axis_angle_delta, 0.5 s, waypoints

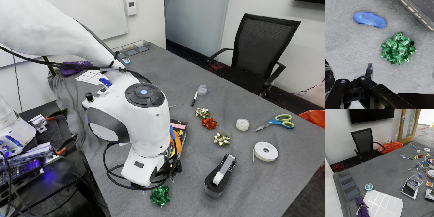R 360 -534 93, -1 -2 -100, 96 -28 -1, 88. Camera 255 -751 616, 41 63 -66, 81 -59 -5

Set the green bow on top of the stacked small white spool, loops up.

position: 0.4 0.1 -8.0; rotation: 0.78 -0.40 -0.49 1.6; gripper: 8.8
